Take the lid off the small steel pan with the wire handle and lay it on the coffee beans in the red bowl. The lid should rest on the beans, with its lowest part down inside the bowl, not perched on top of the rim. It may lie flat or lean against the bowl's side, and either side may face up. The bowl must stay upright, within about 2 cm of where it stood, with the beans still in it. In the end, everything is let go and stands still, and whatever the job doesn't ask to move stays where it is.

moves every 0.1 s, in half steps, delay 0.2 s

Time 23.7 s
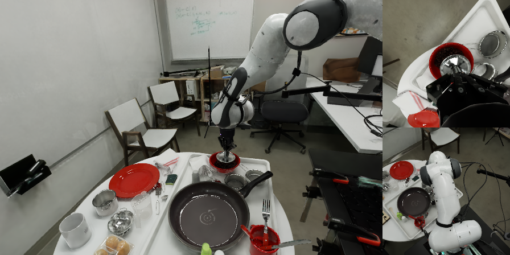C527 R536648452498600498547500412002e581501383

R506482509503506495498
R506482506503504495498
R503484502
R502488497
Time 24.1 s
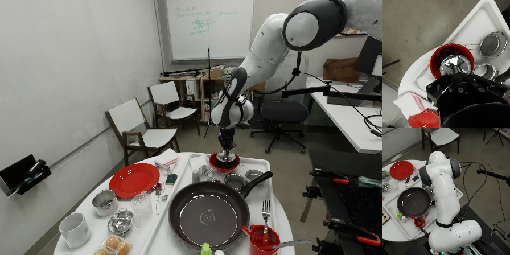C527 R537647453499600500546500411002e580501383

R500490496
R503492495
R505494496
R505496496
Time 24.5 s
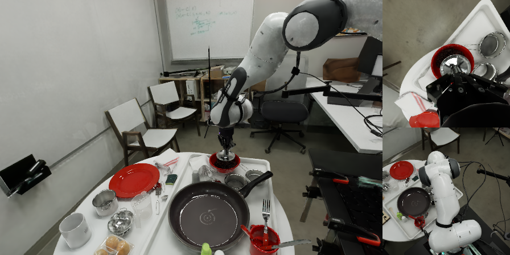C527 R536646453500600500545500411002e580500382

R506498494
R506500494
R503500495
hold
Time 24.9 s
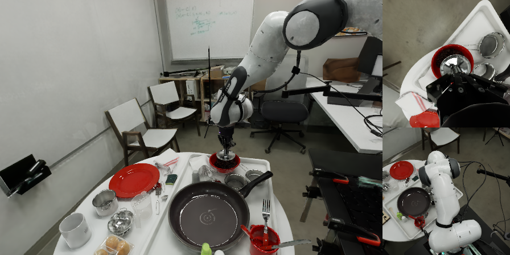C527 R537646453501600500545500411002e580500382

hold
hold
hold
hold
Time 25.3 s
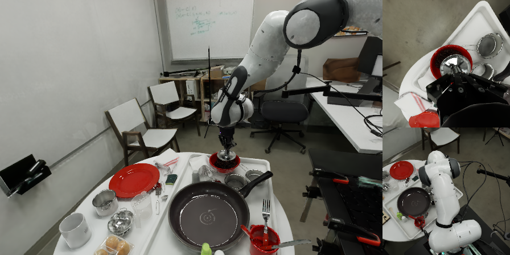C527 R537646453501600500545499411002e580500382

hold
R492508505
R489516510
R484536514
R480556518
R480572521
R482580522
R484576523
R484568523
R484554523
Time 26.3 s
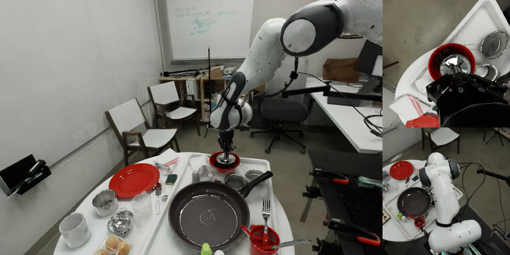C527 R537653452502600499546498411002e579505383

R484542523
R485532521
R486526519
R485522517502502504529
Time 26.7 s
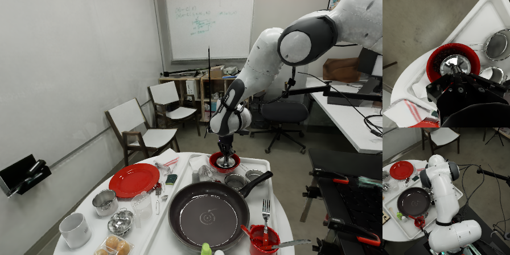C527 R536657453502600499546498411002e579510384

R486522515502502504529
R489518514503502502536
R493512512502502501526
R496496507502502501531
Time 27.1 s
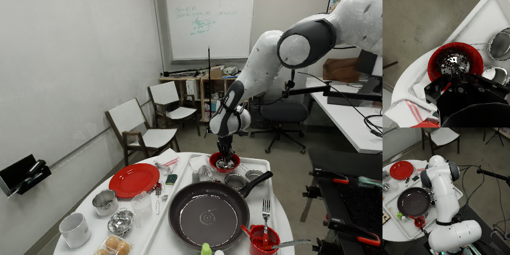C527 R535659454500600499546499411022e579512385

R496480502500500500522
R498448499500500500540
R499420497500500500532
R504388493498500499534
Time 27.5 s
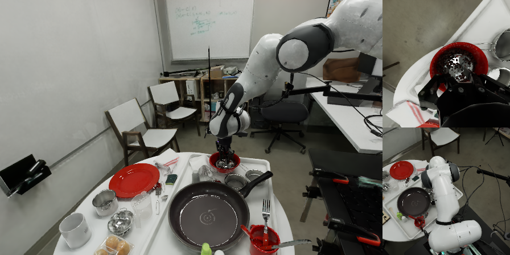C527 R534659456500600501545501411054e579512385

R511366486497500498527
R522376476493500496518
R528396470494500494508
R533430466494500494500
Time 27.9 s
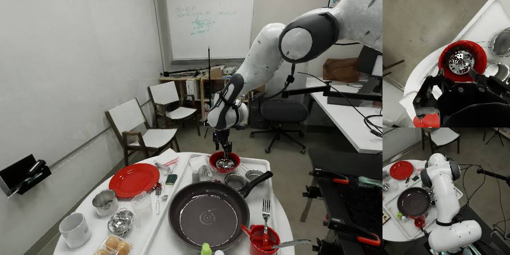C527 R531646459497600503545504411088e580506384

R534458464495500492500
R531476465495500492500
R527482467495500492500
R524482472495500492500
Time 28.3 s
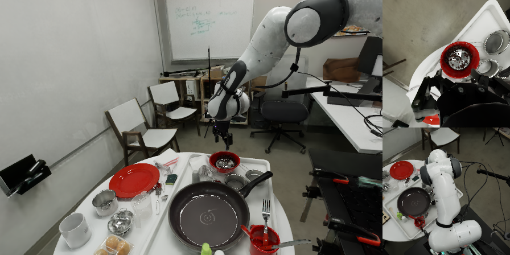C527 R532640459497600502545503411087e581499383

R520480475496500495500
R519480477496500495500
R517484480
R513492487
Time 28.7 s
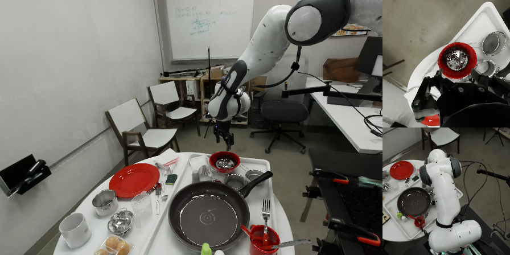C527 R533639457499600501546501411087e581497382

R507498493
R501504498
R499506502
R495506504
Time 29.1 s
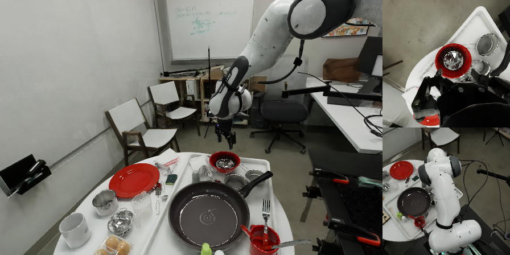C527 R535637455500600500545500411087e582494381

R494504506
R494504506
R494504506
R494504506
R494504506
R494504506
R494504506
R495504504
R495506504
R498506503
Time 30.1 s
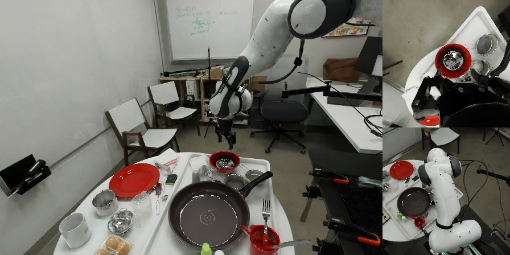C527 R535637455500600500545500411087e582494381

R499504502
hold
hold
hold
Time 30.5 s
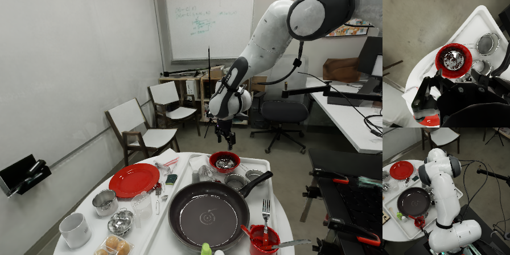C527 R535638455500600500545500411087e581495381

hold
hold
hold
hold
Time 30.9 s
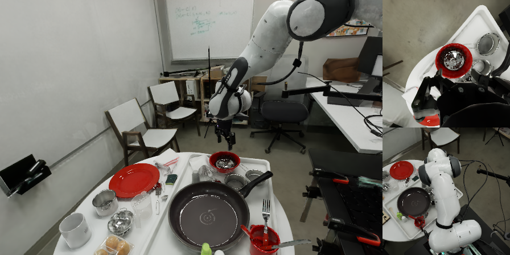C527 R534638455500600500545500411087e581495381

done
